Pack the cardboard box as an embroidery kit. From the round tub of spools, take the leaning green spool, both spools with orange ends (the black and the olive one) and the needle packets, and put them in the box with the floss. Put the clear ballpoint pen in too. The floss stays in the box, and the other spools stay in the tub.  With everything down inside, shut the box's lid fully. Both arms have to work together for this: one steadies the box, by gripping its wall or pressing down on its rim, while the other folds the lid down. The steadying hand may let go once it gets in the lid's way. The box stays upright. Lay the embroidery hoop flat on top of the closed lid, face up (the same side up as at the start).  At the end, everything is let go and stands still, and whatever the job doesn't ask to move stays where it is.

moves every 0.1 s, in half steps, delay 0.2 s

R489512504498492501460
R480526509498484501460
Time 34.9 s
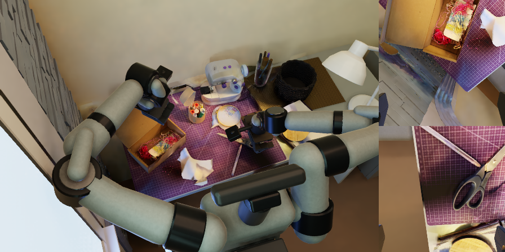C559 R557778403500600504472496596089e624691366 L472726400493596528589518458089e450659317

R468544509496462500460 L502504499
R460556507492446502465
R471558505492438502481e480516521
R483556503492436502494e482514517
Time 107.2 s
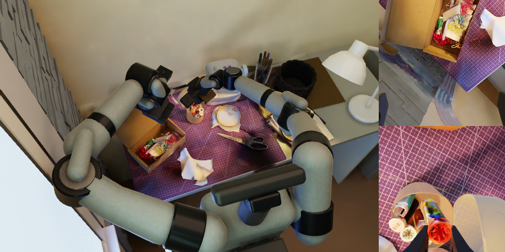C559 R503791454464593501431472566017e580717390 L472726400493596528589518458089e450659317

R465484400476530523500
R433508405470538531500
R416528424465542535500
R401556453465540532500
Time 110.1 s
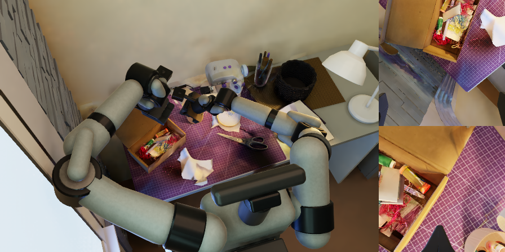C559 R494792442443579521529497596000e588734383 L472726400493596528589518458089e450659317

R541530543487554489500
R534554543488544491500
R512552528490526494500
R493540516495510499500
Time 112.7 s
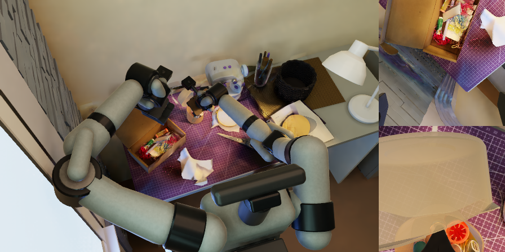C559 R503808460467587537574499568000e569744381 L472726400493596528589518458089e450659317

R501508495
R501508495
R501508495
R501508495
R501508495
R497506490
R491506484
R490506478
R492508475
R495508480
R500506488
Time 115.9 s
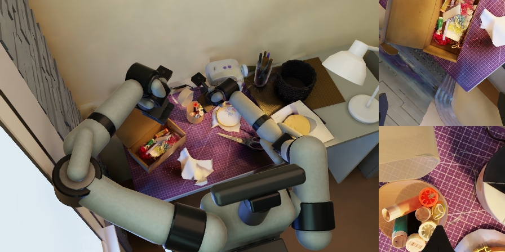C559 R513802460468588535574500568000e577745380 L472726400493596528589518458089e450659317

hold
R495504503
R491508508
R485518511
R484524512
R486526504
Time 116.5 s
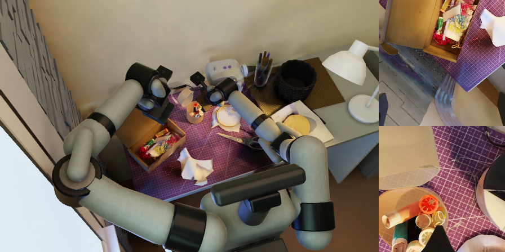C559 R511803462467587536574500567000e575745380 L472726400493596528589518458089e450659317

R491522501
R496518498
R501514497
R501508497
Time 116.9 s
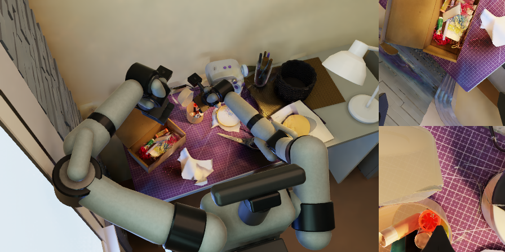C559 R509807463467587536574500568000e572744381 L472726400493596528589518458089e450659317

R502508496
R504508495
R504508495
R502506496
R502504496
R503504498
R502504499
R501504497
R501504497
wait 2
R502504499
hold
R496502493
R490502487
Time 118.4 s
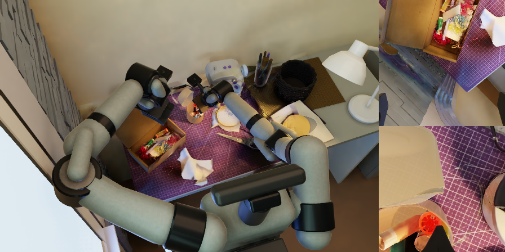C559 R509808463467587536574500568000e571744381 L472726400493596528589518458089e450659317

R487504482
R489504481
R493504483
R497502488
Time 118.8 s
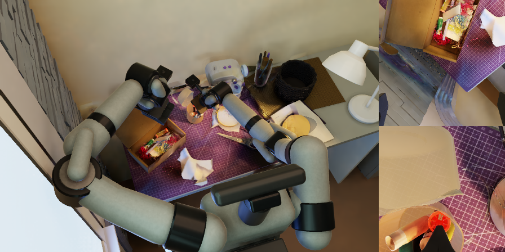C559 R506808461466587536573500568000e571745380 L472726400493596528589518458089e450659317

R503492498
R505482501
R506468506502506499500
R503456510503512501500
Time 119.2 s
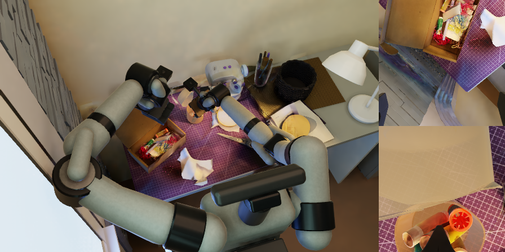C559 R505808458467588534573501568000e570747379 L472726400493596528589518458089e450659317

R502462511503540501524
R498476508502562503524
R482492492497562506519
R482496492495558507500e347518427
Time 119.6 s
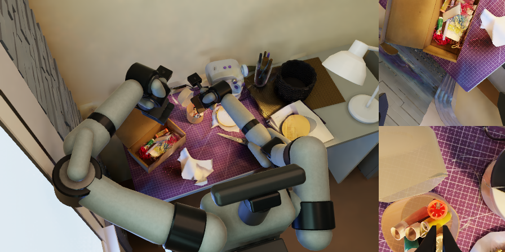C559 R509803460476588542585499552013e565750376 L472726400493596528589518458089e450659317

R482498501500536507500
R471502503501510509500
R493500511
R503496510
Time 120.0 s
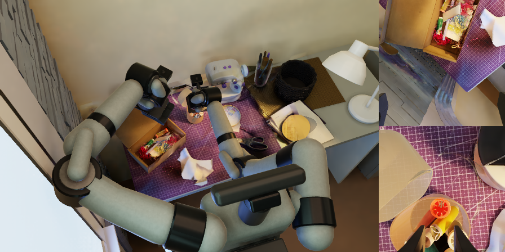C559 R506805459487588545597503523023e544754365 L472726400493596528589518458089e450659317

R504488511e491496501
R504488511
R501488509
R500488507
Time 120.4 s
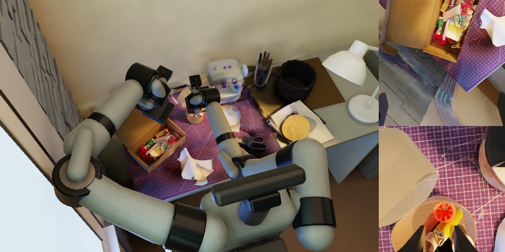C559 R507806459487588545597502523023e544754365 L472726400493596528589518458089e450659317

R501490506
R501492506
R502496503
hold
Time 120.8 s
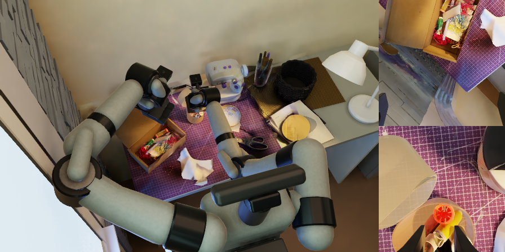C559 R507805460487588546597503523023e543754365 L472726400493596528589518458089e450659317

hold
hold
hold
hold
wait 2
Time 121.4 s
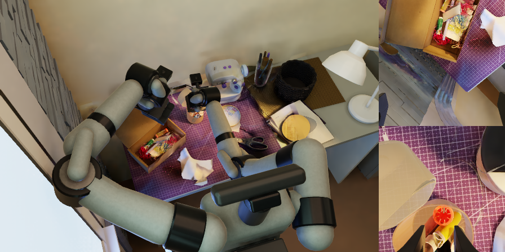C559 R507805460487588546597503522023e543753365 L472726400493596528589518458089e450659317

R500504500502502499500
R501508502
R501516502503502498500
R502522503504504495500e480498489
R502524503e476494491
R488522500
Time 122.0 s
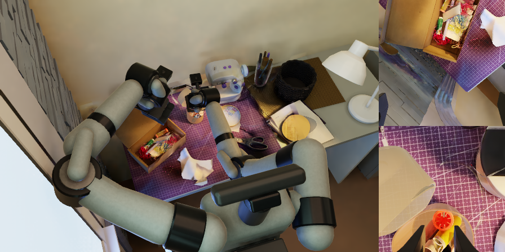C559 R508807462491586549598499520023e542753365 L472726400493596528589518458089e450659317

R489512502
R496508505
R496504505
R497502502
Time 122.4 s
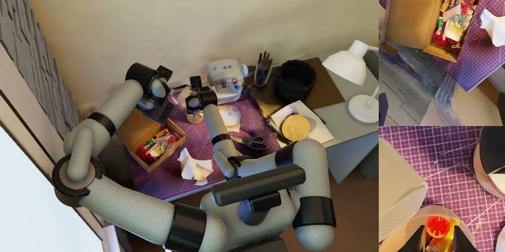C559 R507810462490587549598500520023e540752365 L472726400493596528589518458089e450659317

Re491498496
Re493498495
R494500497
R496502498
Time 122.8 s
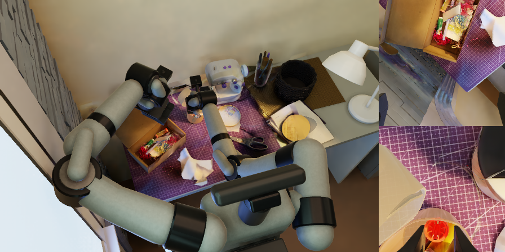C559 R507810462490587549598500520023e539752365 L472726400493596528589518458089e450659317

hold
hold
hold
R500502500
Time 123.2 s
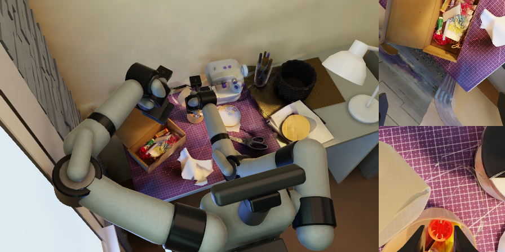C559 R507810462490587549598501520023e539751365 L472726400493596528589518458089e450659317

R501504502
R501502502500500500490
R500500500500498500490
R500500500500500500494
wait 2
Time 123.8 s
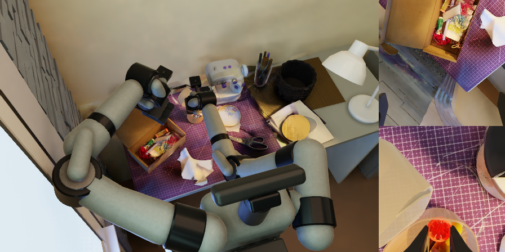C559 R507810462489587549598501520016e539752365 L472726400493596528589518458089e450659317

hold
R503492501
R502482499
R502478499
R500478496
R501490495
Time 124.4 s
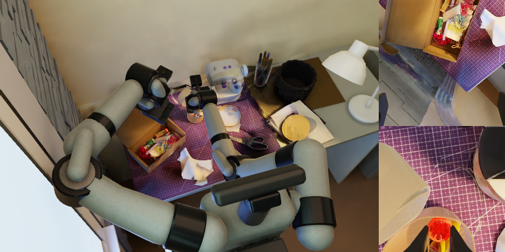C559 R507808463489586549598501520016e539752364 L472726400493596528589518458089e450659317

R501498497
Re490498494
Re490498494
R494500497
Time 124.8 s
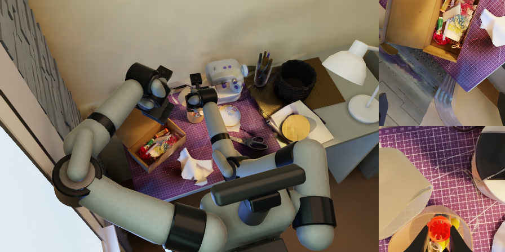C559 R508806462491586550598499520016e538752364 L472726400493596528589518458089e450659317

R496498498
hold
hold
hold
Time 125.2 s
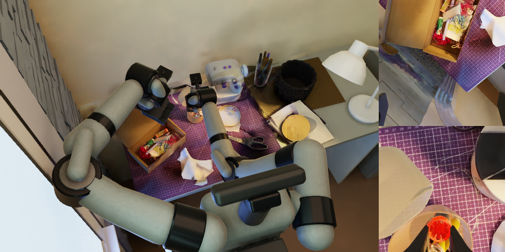C559 R507806462490586549598500520016e538752363 L472726400493596528589518458089e450659317

hold
hold
hold
hold
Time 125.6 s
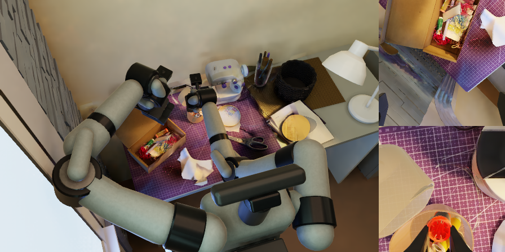C559 R507806462490587549598500520016e537752363 L472726400493596528589518458089e450659317

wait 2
R500482500
R499462498
R496428498501498502500
R495408496
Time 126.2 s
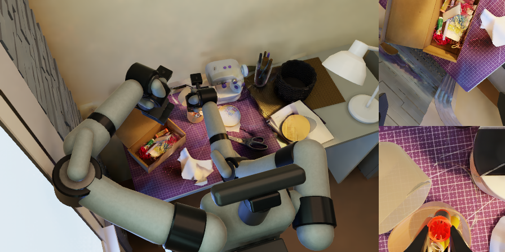C559 R508804461490587548598500520016e537752363 L472726400493596528589518458089e450659317

R487414470502498508500
R479428440502494515500
R463462404501490525500
R450488386501488534500e498554402
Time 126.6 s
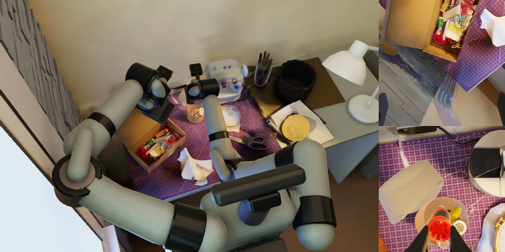C559 R504784455484585550597506523016e536754358 L472726400493596528589518458089e450659317

R431514381492482535500
R425526386484478532500
R405532405474476527500
R393534419467476519500
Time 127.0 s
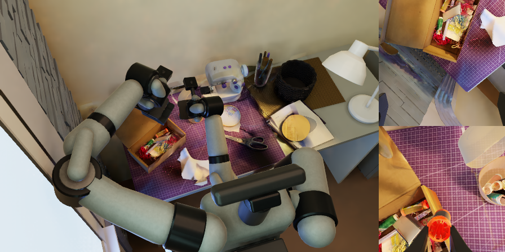C559 R493782436461580546591526532016e535760345 L472726400493596528589518458089e450659317

R385548442465482511500
R391556459466488506500
R422570481477492504500
R450574494488496503500
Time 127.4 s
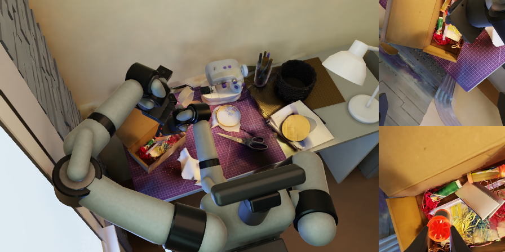C559 R471791420446582520581545537016e530758342 L472726400493596528589518458089e450659317

R478556506
R490542499
R499518505503500501509
R499508503503498501509
